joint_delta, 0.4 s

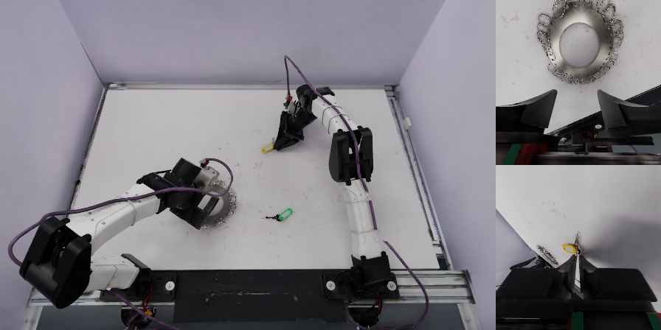R joints 12 152 134 -64 -34 16, 469 -101 20, 0 58 -81, -2 -81 -58, 4. L joints -34 73 42 -38 1 1, 197 174 61, 29 -20 -93, -57 -82 0, 85. Camera -172 9 946, 52 0 -86, -1 -100 0

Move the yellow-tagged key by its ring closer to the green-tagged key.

R521522584427568515496
